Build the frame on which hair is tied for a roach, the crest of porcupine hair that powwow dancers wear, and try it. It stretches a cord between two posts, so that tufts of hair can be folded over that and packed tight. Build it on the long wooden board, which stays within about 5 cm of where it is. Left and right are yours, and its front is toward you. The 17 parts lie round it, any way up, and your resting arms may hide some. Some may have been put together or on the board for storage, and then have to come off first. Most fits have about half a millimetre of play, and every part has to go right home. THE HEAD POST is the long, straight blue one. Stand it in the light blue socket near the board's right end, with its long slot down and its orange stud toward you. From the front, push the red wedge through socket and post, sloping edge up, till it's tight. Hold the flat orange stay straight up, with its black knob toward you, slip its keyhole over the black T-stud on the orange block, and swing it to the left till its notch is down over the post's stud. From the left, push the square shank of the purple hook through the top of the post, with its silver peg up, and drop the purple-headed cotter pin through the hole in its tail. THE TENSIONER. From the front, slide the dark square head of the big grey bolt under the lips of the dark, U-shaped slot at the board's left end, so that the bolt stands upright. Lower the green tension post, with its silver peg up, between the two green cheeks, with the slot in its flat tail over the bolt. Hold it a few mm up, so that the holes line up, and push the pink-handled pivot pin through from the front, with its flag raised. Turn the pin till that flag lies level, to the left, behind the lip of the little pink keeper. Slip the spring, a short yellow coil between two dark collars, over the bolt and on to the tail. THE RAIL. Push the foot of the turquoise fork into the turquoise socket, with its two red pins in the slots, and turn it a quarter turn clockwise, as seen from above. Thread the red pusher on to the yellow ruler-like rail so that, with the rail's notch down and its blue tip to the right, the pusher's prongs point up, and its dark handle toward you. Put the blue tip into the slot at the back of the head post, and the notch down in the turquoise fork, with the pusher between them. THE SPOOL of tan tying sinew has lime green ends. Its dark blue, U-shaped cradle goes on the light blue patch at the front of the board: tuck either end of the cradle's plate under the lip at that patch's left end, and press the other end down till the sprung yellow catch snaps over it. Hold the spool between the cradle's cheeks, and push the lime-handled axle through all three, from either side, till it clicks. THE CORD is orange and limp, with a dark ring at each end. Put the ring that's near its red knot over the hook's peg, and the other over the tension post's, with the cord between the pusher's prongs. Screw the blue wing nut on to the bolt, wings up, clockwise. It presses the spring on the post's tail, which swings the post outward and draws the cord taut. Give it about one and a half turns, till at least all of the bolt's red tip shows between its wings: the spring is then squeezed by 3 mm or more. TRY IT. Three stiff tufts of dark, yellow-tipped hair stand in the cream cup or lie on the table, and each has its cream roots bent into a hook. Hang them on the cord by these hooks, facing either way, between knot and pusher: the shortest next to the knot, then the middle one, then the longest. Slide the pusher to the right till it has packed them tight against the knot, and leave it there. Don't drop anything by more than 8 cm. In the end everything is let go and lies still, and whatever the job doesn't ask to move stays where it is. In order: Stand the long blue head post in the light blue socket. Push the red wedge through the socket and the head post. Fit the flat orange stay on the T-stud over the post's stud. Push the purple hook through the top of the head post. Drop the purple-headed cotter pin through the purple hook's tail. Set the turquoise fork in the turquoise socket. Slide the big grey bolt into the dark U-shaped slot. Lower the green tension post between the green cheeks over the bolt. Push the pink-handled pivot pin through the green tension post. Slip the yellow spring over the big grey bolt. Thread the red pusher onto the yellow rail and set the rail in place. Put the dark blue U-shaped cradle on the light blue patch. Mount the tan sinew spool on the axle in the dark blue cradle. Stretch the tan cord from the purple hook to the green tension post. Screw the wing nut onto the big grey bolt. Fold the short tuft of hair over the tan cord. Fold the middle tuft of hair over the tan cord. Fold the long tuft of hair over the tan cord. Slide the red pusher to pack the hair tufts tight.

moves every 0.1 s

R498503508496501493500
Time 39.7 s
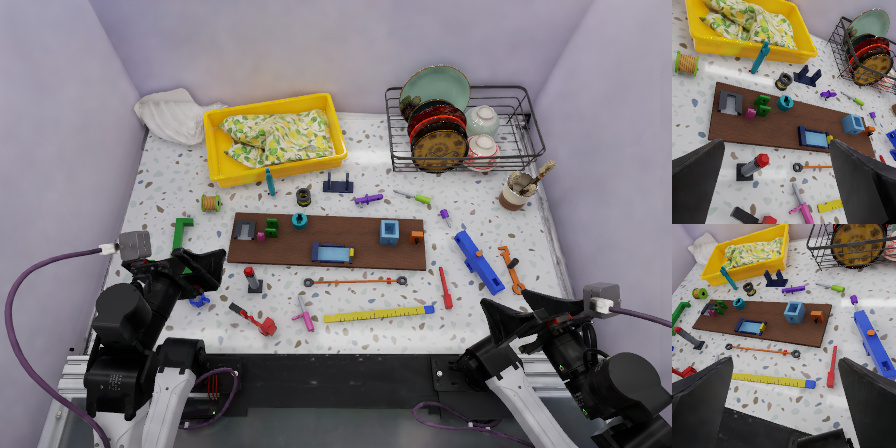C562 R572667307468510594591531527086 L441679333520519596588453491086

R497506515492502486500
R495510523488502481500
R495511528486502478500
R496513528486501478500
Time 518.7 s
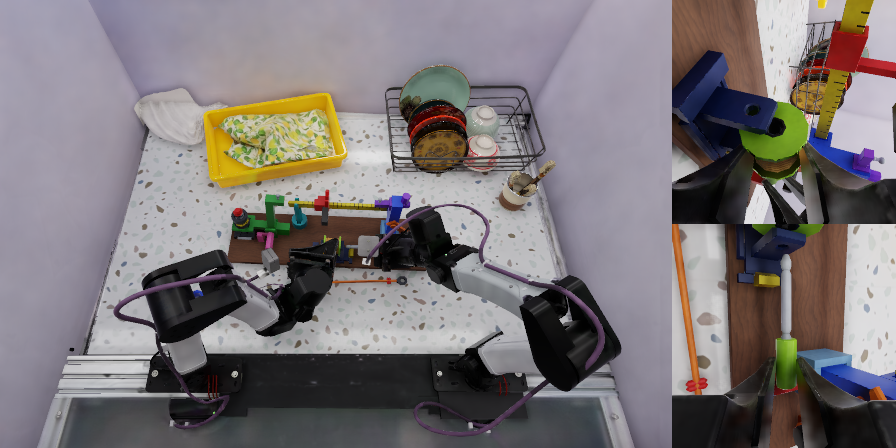C562 R528728357434564540505451587016 L502725358517531594504405531037

L500494503502498498490
L500494503
L500496504502498497490
L500497505503497496490
L499501506503497496490
L499502506503497497490
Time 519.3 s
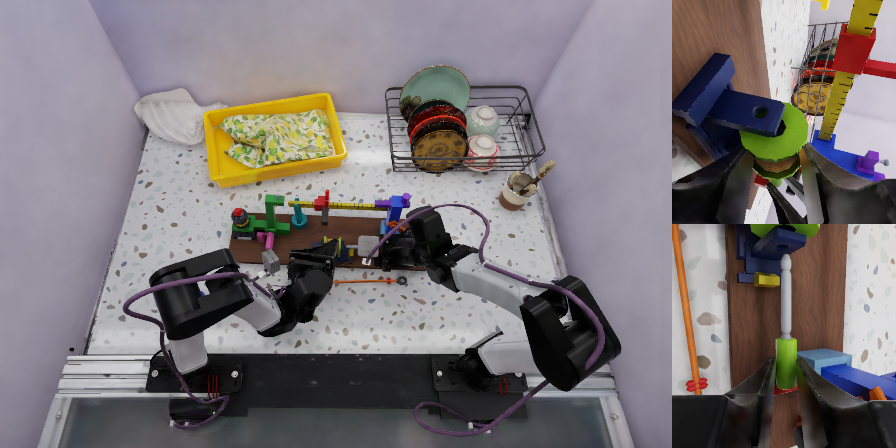C562 R528728357434564540505451587016 L502727358516531594503405531037

L499498506502498496490
L499498505502498497490
L499498505502498497490
L499500505502498497490
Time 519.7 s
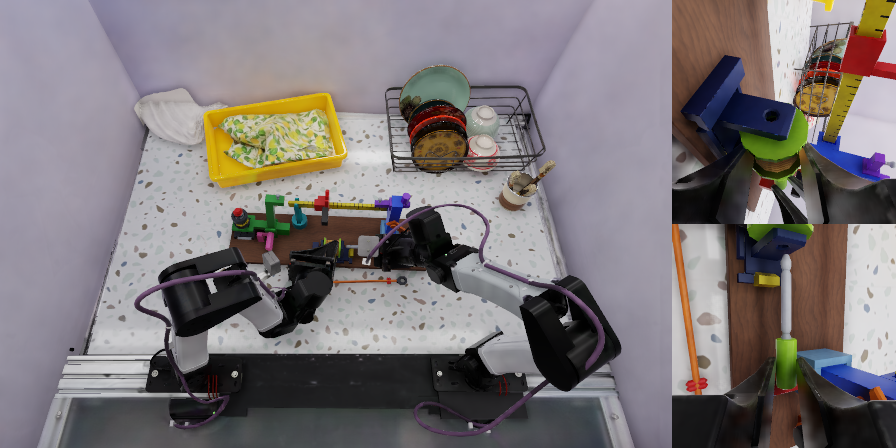C562 R528728357434564540505451587016 L502729359516530594503405530037

L498502504501498498490
L498499504
L498497504
L498497504
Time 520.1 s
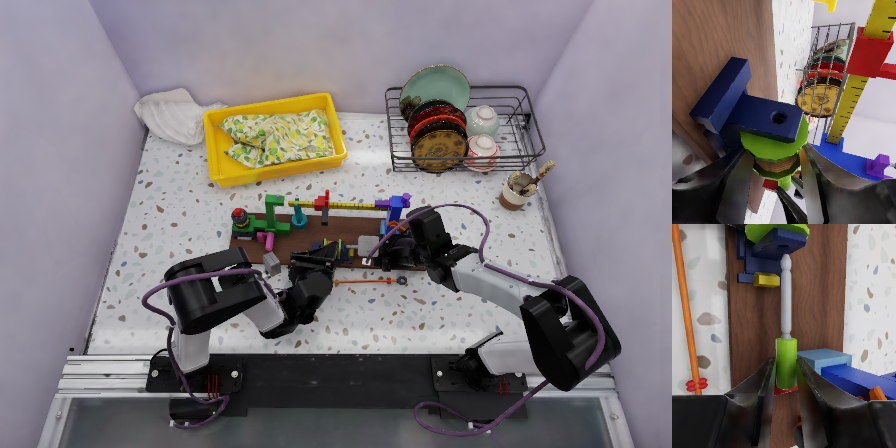C562 R528728357434564540505451587016 L502730359516530594503405530037

L498497504
L498496504
L498496504
L499496504
L499496504
L499496504
L499496503
L499497503
L499496503
L499496503
L499497503
L499497502
L499497502
L499497502
L499497502
L499497502
L499497502
L499497502
L499497502
L499497502
L500497502
R499500499 L499497502
R497500499 L499496502
R496500499 L500496502
R496500499 L499496502
R494500499 L499496502
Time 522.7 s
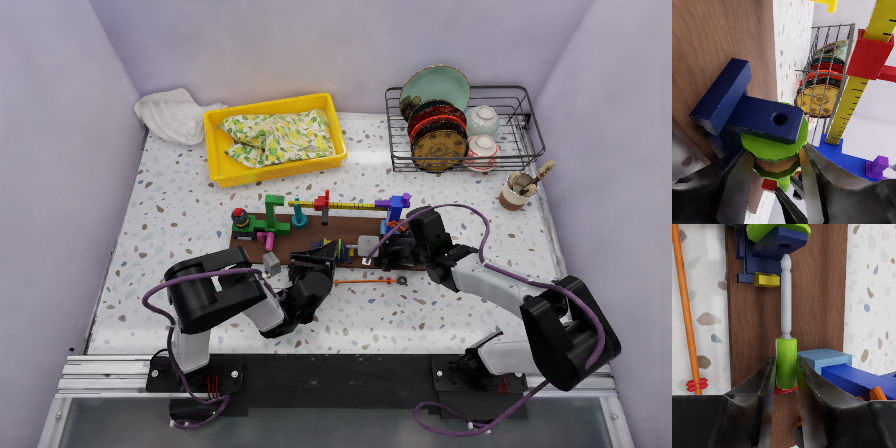C562 R528728357435564540505451587016 L502730359516530594502405531037

R493500499 L499496502
R491500499 L500496502
R490500500 L499496502
R488500500 L499496502
